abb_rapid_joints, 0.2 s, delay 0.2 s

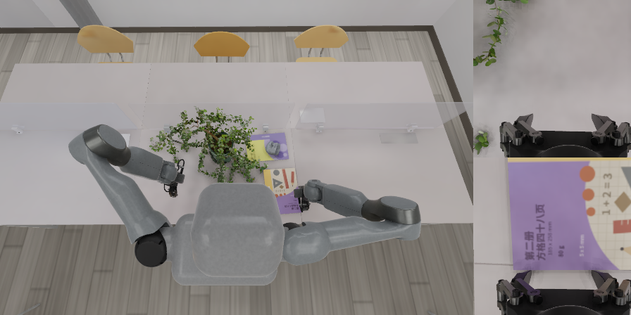R joints 51 9 -139 115 6 -29 -31, 222 -406 8, 1 -6 -100, 100 6 0, 89. L joints 122 61 -33 -120 -54 18 5, 285 280 93, 0 0 -100, -98 18 0, 89. Camera 12 -38 1338, 33 0 -94, -1 -100 0
T_ROB_R: MoveAbsJ [51.2,8.8,-139.0,114.6,6.1,-28.9,-31.3], vmax, fine, tool0;
T_ROB_R: g_MoveTo 89.4;
T_ROB_L: MoveAbsJ [121.8,61.4,-33.4,-119.9,-53.8,18.2,5.5], vmax, fine, tool0;
T_ROB_L: g_MoveTo 89.4;

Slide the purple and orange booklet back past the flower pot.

T_ROB_R: MoveAbsJ [47.0,10.1,-136.0,116.8,10.7,-32.4,-27.8], vmax, fine, tool0;
T_ROB_R: g_MoveTo 89.1;
